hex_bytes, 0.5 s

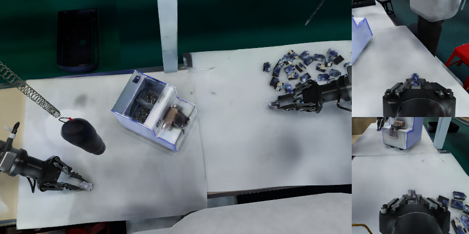R 293 857 291, -77 64 -3, -4 0 100, 18. L -248 865 64, 73 64 -24, -32 0 -95, 17. Camera 879, 0 96 29, 100 0 0

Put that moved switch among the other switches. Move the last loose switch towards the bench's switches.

7B581082B7FB8087FEA54800800800800800800FFF
